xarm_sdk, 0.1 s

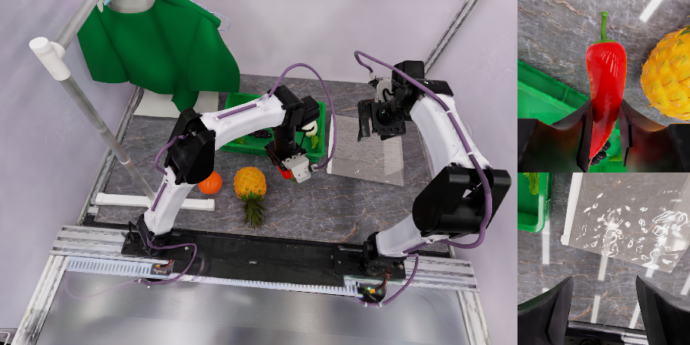R 333 -289 191, 41 9 -91, 19 -98 -1, 66. L 264 -30 114, -19 -14 -97, -56 83 -1, 23. Camera -184 13 837, 49 2 -87, 8 -100 2
right.set_servo_cartesian([333.0, -289.0, 190.9, -179.6, -25.0, 10.8])
right.set_gripper_position(670)
left.set_servo_cartesian([264.2, -29.7, 114.1, -179.7, -13.8, -145.9])
left.set_gripper_position(236)

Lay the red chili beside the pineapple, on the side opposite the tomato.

right.set_servo_cartesian([333.0, -289.0, 191.0, -179.6, -25.1, 10.8])
right.set_gripper_position(666)
left.set_servo_cartesian([195.0, -65.7, 113.7, -180.8, -16.2, -161.0])
left.set_gripper_position(0)
